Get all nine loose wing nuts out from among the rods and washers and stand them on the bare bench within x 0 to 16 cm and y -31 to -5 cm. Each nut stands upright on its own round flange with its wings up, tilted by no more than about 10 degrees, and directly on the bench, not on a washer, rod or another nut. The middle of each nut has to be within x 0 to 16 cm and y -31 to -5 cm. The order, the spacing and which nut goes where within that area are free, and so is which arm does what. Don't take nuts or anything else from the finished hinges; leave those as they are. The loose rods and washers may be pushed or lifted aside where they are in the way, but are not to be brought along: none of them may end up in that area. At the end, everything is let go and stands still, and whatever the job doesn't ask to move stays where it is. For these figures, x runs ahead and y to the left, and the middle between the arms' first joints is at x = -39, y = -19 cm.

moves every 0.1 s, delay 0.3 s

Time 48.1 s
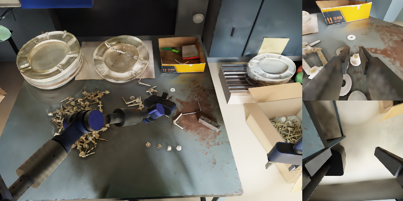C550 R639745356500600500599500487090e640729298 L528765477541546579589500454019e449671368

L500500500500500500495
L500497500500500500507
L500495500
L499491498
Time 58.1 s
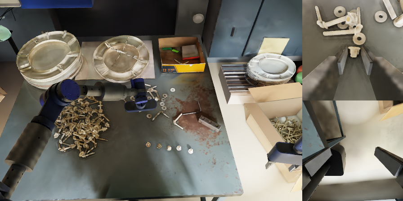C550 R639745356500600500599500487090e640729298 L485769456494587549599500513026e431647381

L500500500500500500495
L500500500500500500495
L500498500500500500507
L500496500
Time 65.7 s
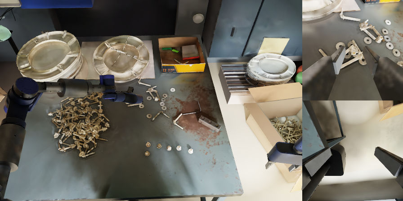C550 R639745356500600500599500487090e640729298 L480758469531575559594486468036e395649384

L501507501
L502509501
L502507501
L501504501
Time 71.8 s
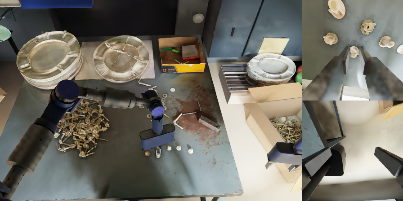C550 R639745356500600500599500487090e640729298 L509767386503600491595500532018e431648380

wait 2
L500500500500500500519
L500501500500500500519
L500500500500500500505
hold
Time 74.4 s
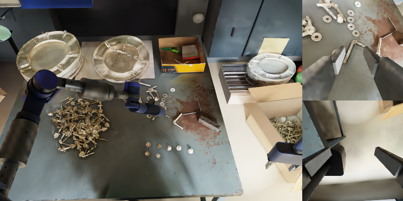C550 R639745356500600500599500487090e640729298 L508756446536577552592480466037e413642384

L499506534514505501500
L501513519507502501500
L503510510503501500500e500525495
L502507503e497518496
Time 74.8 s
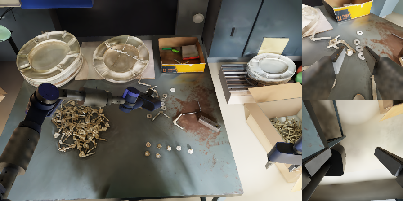C550 R639745356500600500599500487090e640729298 L507755469544557569585497448037e411657383

L500504500
hold
hold
hold
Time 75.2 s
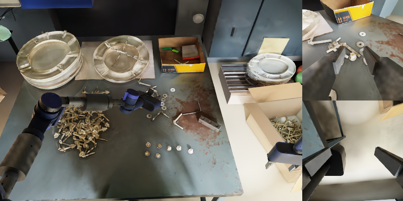C550 R639745356500600500599500487090e640729298 L509758473545553571584500446037e411665381

L500503502
L501507504
L501508504
L501508503
L502507504e500516495
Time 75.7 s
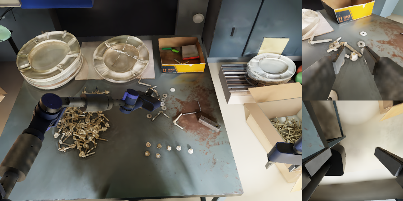C550 R639745356500600500599500487090e640729298 L508759474545553571585500447037e411667381

L503508503e500518494
L502507502
L501506501
L501504502
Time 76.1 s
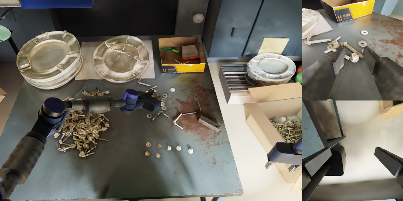C550 R639745356500600500599500487090e640729298 L509762476545553572584501446037e413671380

L501504501
L501503500e497511496
Le496512496
hold
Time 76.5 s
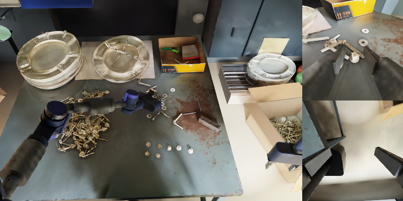C550 R639745356500600500599500487090e640729298 L510764477545553571584500446037e414674378

hold
hold
hold
L500500501500500500495
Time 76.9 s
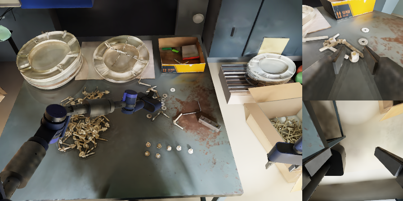C550 R639745356500600500599500487090e640729298 L510765477545553571584500446037e413677377

L500500500500500500495
L501500500500500500493
L500500500500500501493
L500500499500500500493
L500501500500500500493
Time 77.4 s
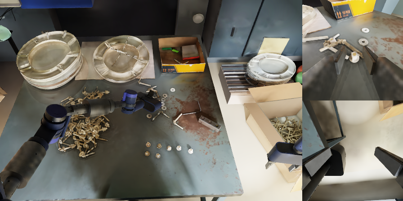C550 R639745356500600500599500487090e640729298 L510764477545553571585500447031e413677377

L500500501500500500493
L500499501500500500493
L500500500500500500493
L500500500500500500493
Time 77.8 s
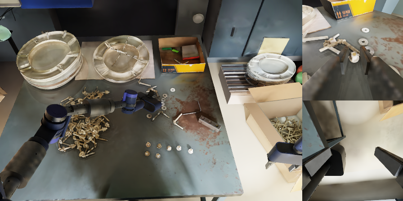C550 R639745356500600500599500487090e640729298 L510765477545554571584500446021e413677377

L500500500500500500494
L500500500500500500495
L500500500500500500495
L500500500500500500495
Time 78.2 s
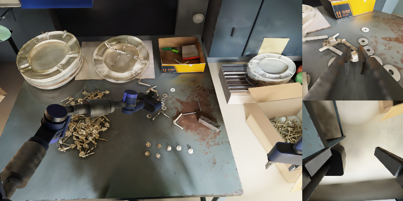C550 R639745356500600500599500487090e640729298 L510765477545554571584500446013e413677377

L500498499500500500507
L500495499
L499490499
L498486499
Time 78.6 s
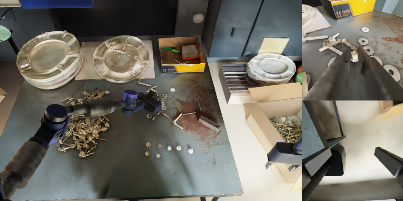C550 R639745356500600500599500487090e640729298 L510765477545554571584500447013e413676378

L498486499e488498502
L498487499e488500501
L499491499
L500495499
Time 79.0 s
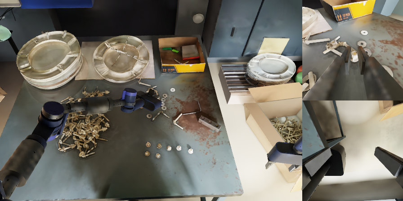C550 R639745356500600500599500487090e640729298 L510760476545553571584500446013e411674379

L500498500
hold
hold
hold
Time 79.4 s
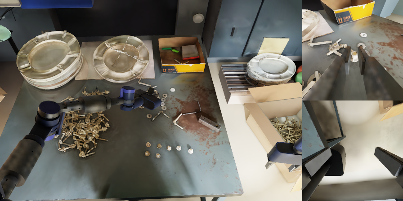C550 R639745356500600500599500487090e640729298 L509758476545554571584500446013e408674379

L500499496
L501498493
L504496477500498500500
L505494462499497501500
L507495449499497501500
L509494442499496500500
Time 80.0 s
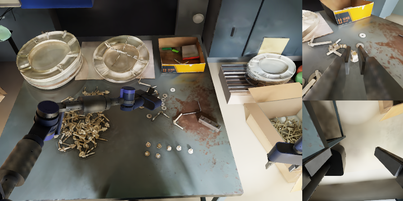C550 R639745356500600500599500487090e640729298 L510756473545554572585500447013e407674379

L509495439499496500500
L509496439500497501500
L511495440500497501500
L511497440500496501500
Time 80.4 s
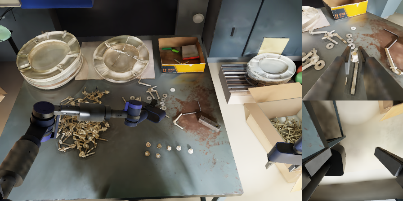C550 R639745356500600500599500487090e640729298 L513755450540556573588499453013e404673379

L510503439499496501500
L510504439499496500500e539495494
L510506437499496500500e548491492
L511506437500497501500
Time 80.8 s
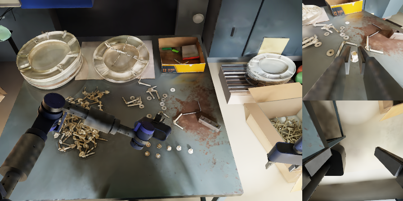C550 R639745356500600500599500487090e640729298 L516753425534556575591501458013e416665380

L511507443499497501500
L509510448499497501500e547498482
L507514464e543491484
L505516480
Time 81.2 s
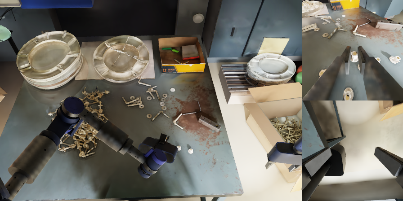C550 R639745356500600500599500487090e640729298 L521755399529557577593500464013e433666376

L501516492
L500515497e519491493
L500509500e522482493
L501503501
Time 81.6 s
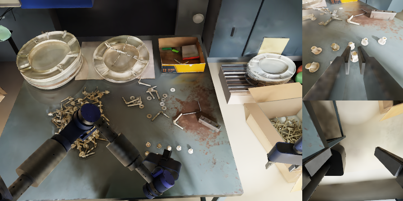C550 R639745356500600500599500487090e640729298 L523761385528558577594500466013e447667370

L501502500
L500502500e511490496
Le511489496
hold
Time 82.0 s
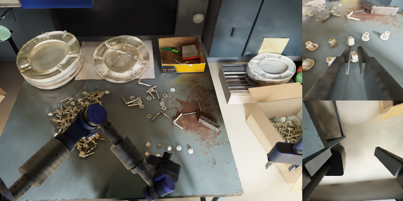C550 R639745356500600500599500487090e640729298 L523765384528558577594501466013e453664368

hold
hold
hold
hold
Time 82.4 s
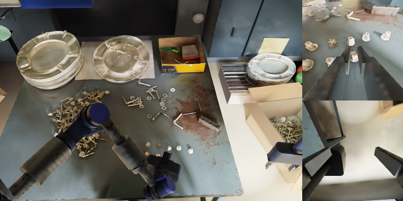C550 R639745356500600500599500487090e640729298 L523765385528558577594501466013e455661367

L500500500500500500522
L500500500500499500522
L500500500500500500508
hold
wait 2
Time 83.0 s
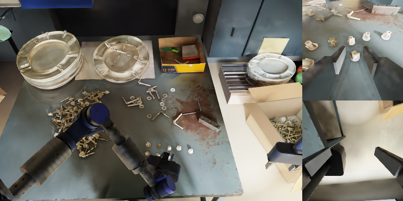C550 R639745356500600500599500487090e640729298 L523765385527558577594501466035e455661367

L500498498
L500496498
L498489495
L497482492e509478499
L496484501500502501500e506473501
L495485512501504502500
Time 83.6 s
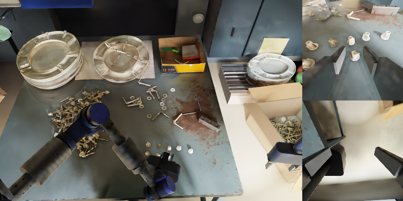C550 R639745356500600500599500487090e640729298 L523764384528558577594501466035e455660367

L490490531501507505500
L488493547501510507500
L486493556502512507500e477462514
L485493560503513507500e478461511
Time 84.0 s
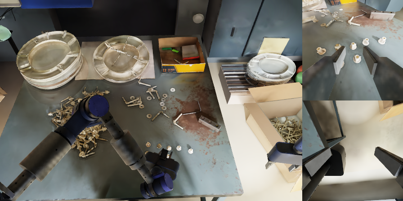C550 R639745356500600500599500487090e640729298 L520758386529559575592503462035e454650369

L485493560503513507500
L484493561503513507500
L484495561503513507500
L484496560503513507500
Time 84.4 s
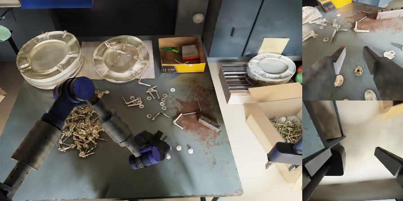C550 R639745356500600500599500487090e640729298 L514756409537561571583514445035e443637376

L484496560504513507500
L479500561503511505500
L479502560503512506500
L482501559503513506500
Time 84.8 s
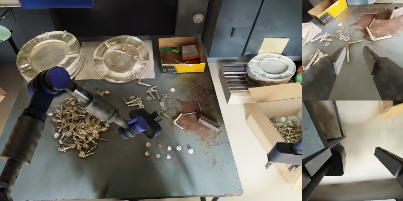C550 R639745356500600500599500487090e640729298 L509753435544561566566527430035e423635382

L483499560505513506500e492511500
L484500558505513505500e502515500
L485502554504511504500
L487503548504511505500
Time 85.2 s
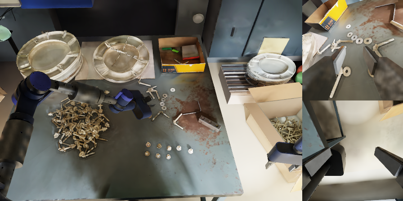C550 R639745356500600500599500487090e640729298 L502753461552562559548537420035e407644385

L494507532503507503500
L500512519502503501500
L502512507
L503509500e514504498
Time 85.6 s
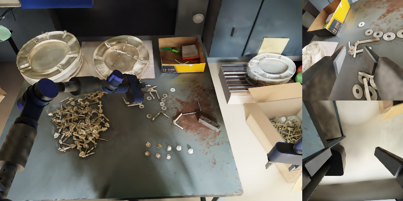C550 R639745356500600500599500487090e640729298 L496754483557562555532544416035e411651384

L501504500e511499499
hold
hold
hold
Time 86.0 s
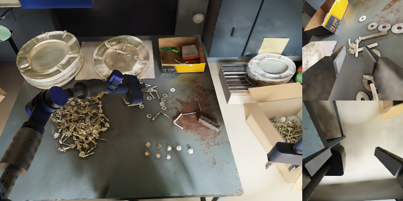C550 R639745356500600500599500487090e640729298 L497759486557562553530545416035e417658383

hold
L502501501500501500482
L504502502500501500482
L504503502500500500494
L504503502e515501497
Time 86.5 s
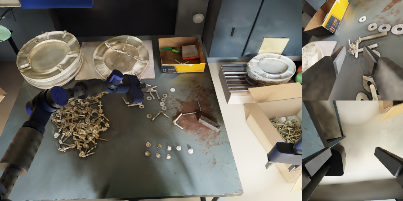C550 R639745356500600500599500487090e640729298 L497759486558562553530545416029e418658382

L504505502e516502497
L504504502
L503506501
L502507502
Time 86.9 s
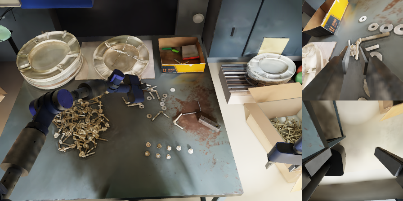C550 R639745356500600500599500487090e640729298 L498760487558562553529545416018e422660381

L502507501
L502506502
L502506502
L502505501
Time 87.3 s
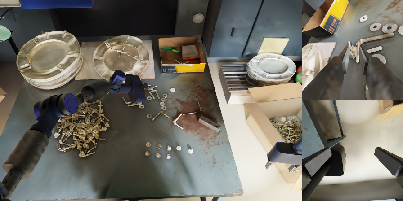C550 R639745356500600500599500487090e640729298 L500762488558561554529546416018e426664380

L501505500
L501504501
L501503501
L501502500
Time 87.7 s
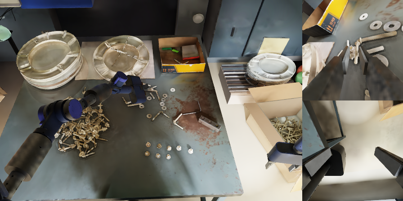C550 R639745356500600500599500487090e640729298 L501764489558561554530545416018e429669378

hold
hold
hold
hold
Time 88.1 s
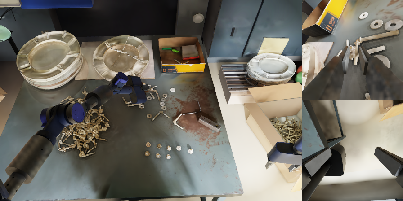C550 R639745356500600500599500487090e640729298 L501765489558561554530545416018e430672376

L500500500500500500495
L500500500500500500495
L500500500500500500494
L500500500500500500494
L500500500500500500495
L499500500500500500495
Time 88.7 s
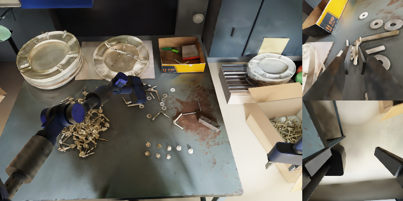C550 R639745356500600500599500487090e640729298 L501765489558561554530545416012e430672376

L500500500500500500495
L500500500500500500495
L500501499500500500495
L500500500500500500507
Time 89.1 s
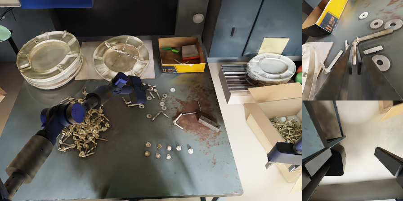C550 R639745356500600500599500487090e640729298 L501765489558561554530545416006e430672376

hold
L500498500
L500497500
L500492501
L500489500
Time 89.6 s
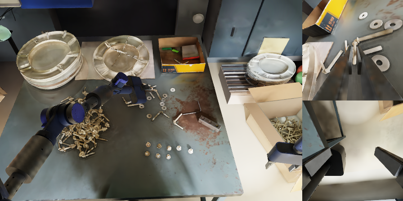C550 R639745356500600500599500487090e640729298 L501765489558561554530545416007e430671377

L500487500
L500485501
L500487501
L500490501
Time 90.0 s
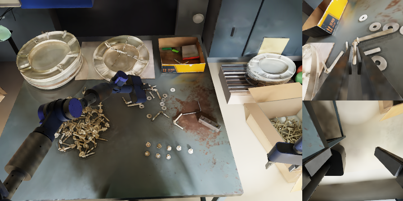C550 R639745356500600500599500487090e640729298 L501762489558562553529545416006e429666379

L500494501
L500496501e504494500
Le504495500
hold
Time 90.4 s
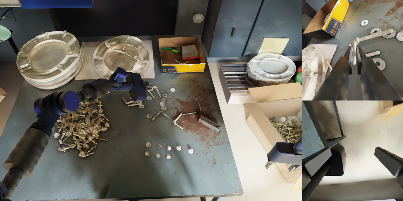C550 R639745356500600500599500487090e640729298 L501758489558562553530545416006e427660380

hold
hold
hold
hold
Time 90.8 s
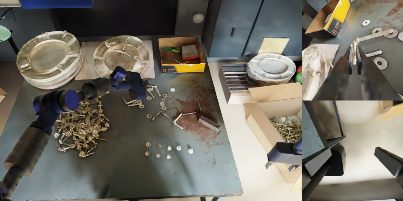C550 R639745356500600500599500487090e640729298 L500757489558562554530545416006e427659381

L504501498500498500500
L509501497500496501500
L525500494499489500500
L538499490500483500500
L536504490501486501500
